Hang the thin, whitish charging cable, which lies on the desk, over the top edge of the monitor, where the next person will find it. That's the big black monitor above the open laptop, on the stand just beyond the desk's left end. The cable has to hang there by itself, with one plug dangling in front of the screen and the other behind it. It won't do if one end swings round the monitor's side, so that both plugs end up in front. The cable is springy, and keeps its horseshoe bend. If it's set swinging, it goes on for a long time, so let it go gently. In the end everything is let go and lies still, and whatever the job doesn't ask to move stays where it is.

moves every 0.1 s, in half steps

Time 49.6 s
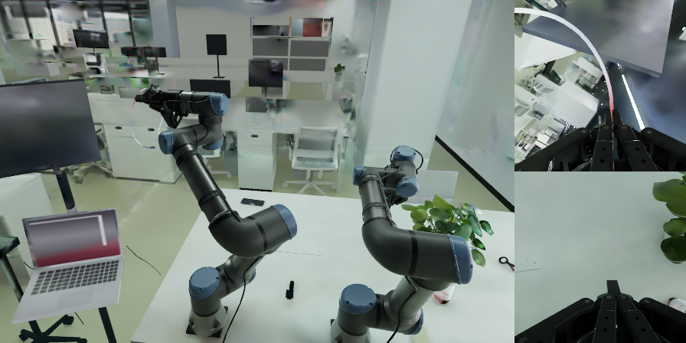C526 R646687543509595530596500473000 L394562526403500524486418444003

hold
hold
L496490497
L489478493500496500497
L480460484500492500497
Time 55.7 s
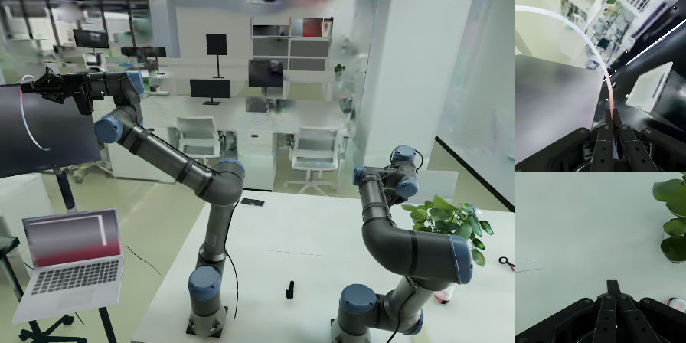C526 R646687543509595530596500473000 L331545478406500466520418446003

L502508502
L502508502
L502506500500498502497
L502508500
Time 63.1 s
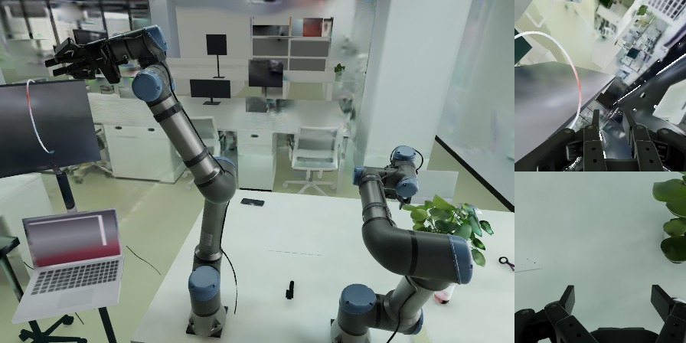C526 R646687543509595530596500473087 L354531480407524474496420440029

hold
hold
hold
hold
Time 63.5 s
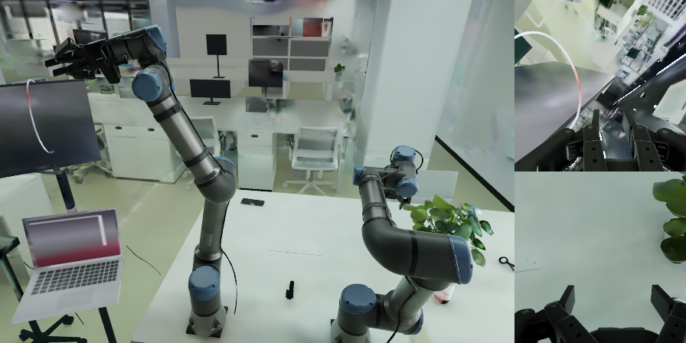C526 R646687543509595530596500473087 L354531480407524474496420440029

hold
hold
hold
hold
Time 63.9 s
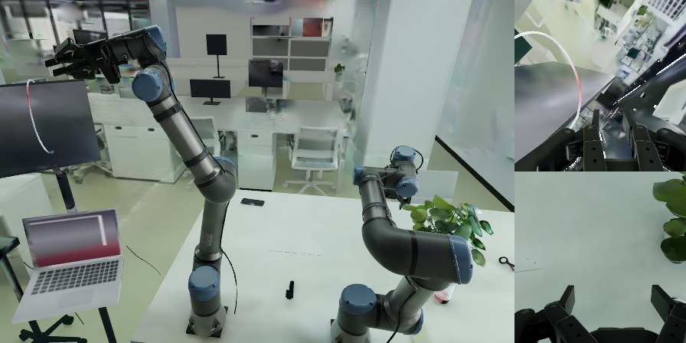C526 R646687543509595530596500473087 L354531480407524474496420440029

hold
hold
hold
hold
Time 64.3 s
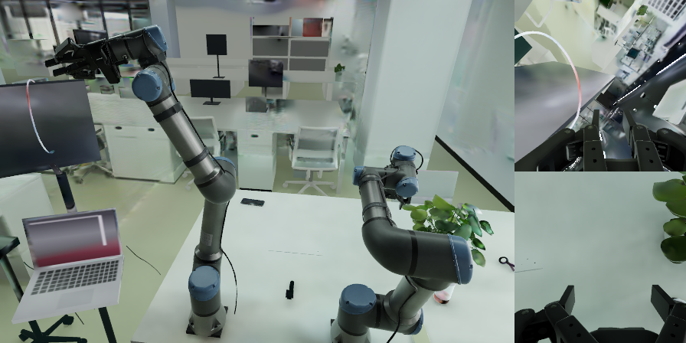C526 R646687543509595530596500473087 L354531480407524474496420440029

done
